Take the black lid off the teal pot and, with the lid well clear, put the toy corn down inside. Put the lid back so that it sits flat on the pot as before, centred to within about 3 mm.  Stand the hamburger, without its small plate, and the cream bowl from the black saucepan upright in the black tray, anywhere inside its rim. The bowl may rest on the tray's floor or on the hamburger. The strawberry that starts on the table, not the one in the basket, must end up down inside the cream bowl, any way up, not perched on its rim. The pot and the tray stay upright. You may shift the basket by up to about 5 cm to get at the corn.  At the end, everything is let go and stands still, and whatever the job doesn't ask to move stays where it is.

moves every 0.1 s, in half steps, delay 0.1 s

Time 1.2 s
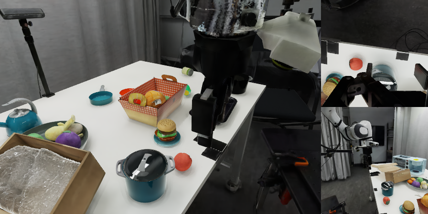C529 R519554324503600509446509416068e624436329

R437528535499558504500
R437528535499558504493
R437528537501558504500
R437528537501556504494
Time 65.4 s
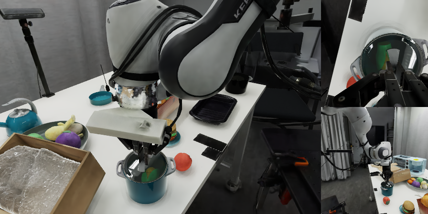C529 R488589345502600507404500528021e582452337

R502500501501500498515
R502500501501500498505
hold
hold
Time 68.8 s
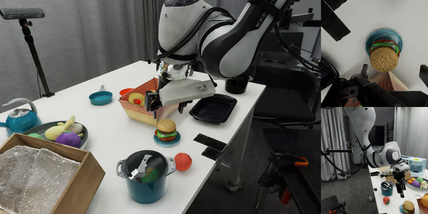C529 R504586392493595530405503468083e591447346

R504518516501484504505
R504520516498484506500
R502522515498484506500
R504522516499486504500
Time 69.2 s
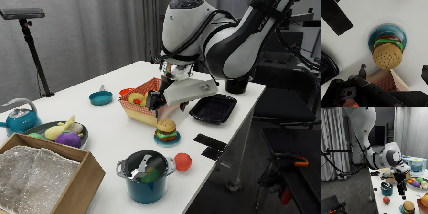C529 R505587395491595531407503463089e591448347

R504522516499486504500
R500520508499488504500
R499516504498490506500
R498514501497490505500
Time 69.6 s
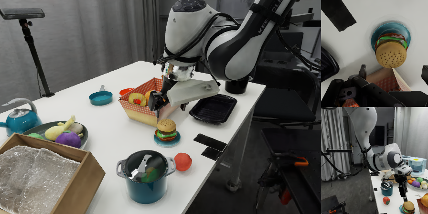C529 R505588397490594532408504461089e590448348

R498514499497492505500
R499514498497492503500
R499514498497492503500
R498512499497494503500
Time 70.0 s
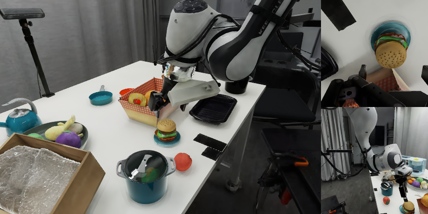C529 R505589397489594531409503459089e590448348

R498508499
hold
hold
R497498495
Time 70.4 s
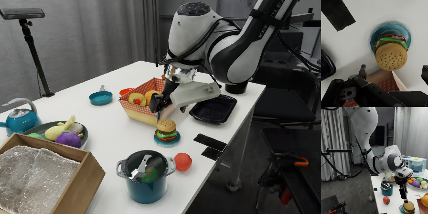C529 R505590397487594530410502457089e590449349

R499498496
hold
hold
hold
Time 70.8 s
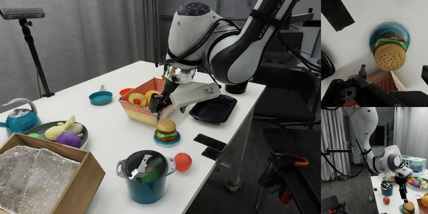C529 R505590397487594530410501457089e589449349

hold
R494516507
R489534512
R486552515
R480560520
R479560524
R479546524
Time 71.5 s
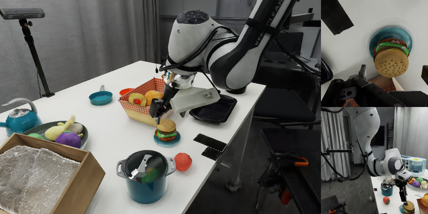C529 R505596397488595529410501457089e585452351

R480538522
R482530520
R485526519
R487524517
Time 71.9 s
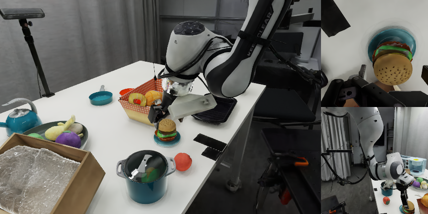C529 R504601399488595529410501457089e581455352

R488524515
R488524515
R490524514
R490518514
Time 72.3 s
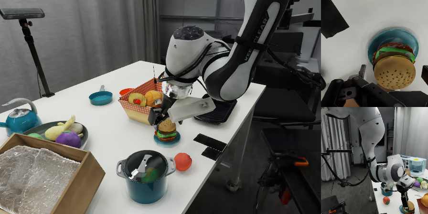C529 R504604400488595528410501457089e580457353

R491512512
R489508510
R489504510
R489504510
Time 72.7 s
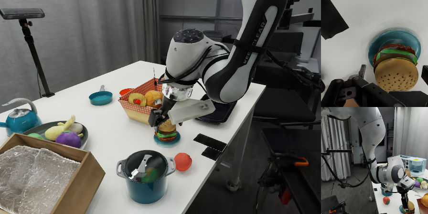C529 R504605400488595528410501457089e579458353

R489504510
R490504506
R493504502
R496504501
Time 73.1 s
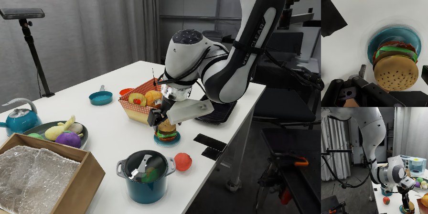C529 R503605401487595530410501457089e578459353

hold
R499500502500502500460
R502498501500502500460
R502498501500500500460
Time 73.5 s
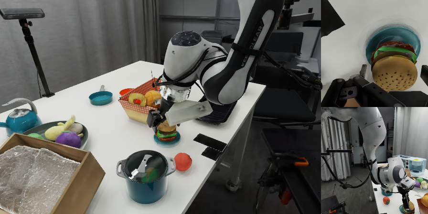C529 R502606401487594530409501458076e577459352

R502498499500500500460
R502498499500500500460
R503500497500500500460
R503500497500500500460
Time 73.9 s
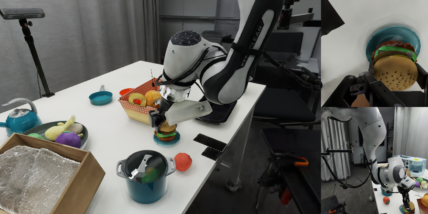C529 R502605401487594531409501458065e577459352

R503500497500500500460
R505500497
R504500499
R504500499
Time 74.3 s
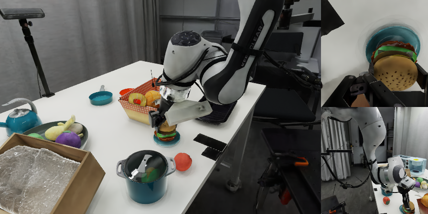C529 R502605401487594531409501458065e577459352

R504500499
hold
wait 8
R507472496
R510446492
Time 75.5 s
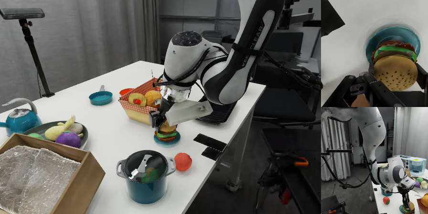C529 R503605401487594531409501458065e578458352

R536420497
R560398501
R579410523
R590426542
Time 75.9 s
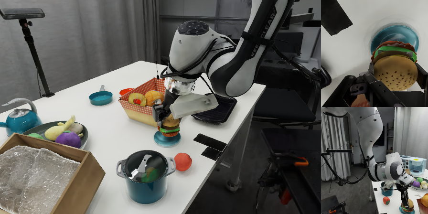C529 R508596401486594530409500459065e585453351

R591446555
R585464563
R575476567
R565480569
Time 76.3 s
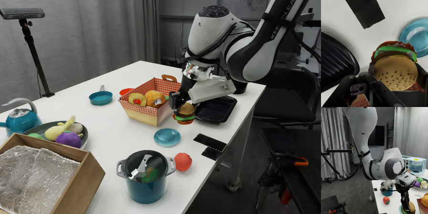C529 R522591409489595530408502460065e594447352

R560484571
R557484573
R556484572
R557484573
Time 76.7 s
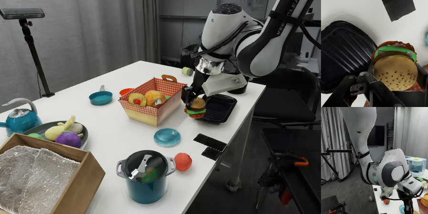C529 R533592419489595530409502459065e598446356

R557484575
R556484572
R550500569
R545516564
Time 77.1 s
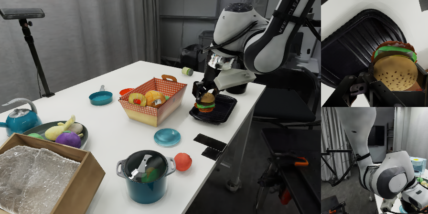C529 R543592429489595530409503459065e601446360

R539528558
R519526544
R503536530
R491540520
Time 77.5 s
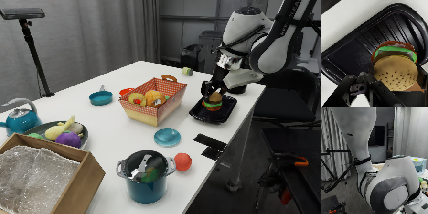C529 R551595434489595530409502459065e601448364

R485540519
R486530523
R485526525
R483522527
